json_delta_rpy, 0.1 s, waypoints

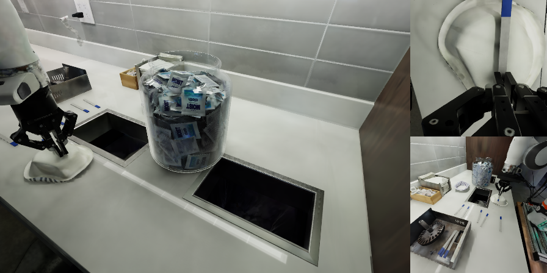R 334 -44 53, 0 0 -100, 100 0 0, 9. Camera 224 -541 395, 66 43 -61, 56 -83 3

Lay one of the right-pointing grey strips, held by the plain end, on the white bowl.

{"arm": {"position": {"x": -1.0, "y": 1.2, "z": 1.5}, "rotation": {"roll": -0.1, "pitch": 0.1, "yaw": 0.5}, "grip": 0.00}}
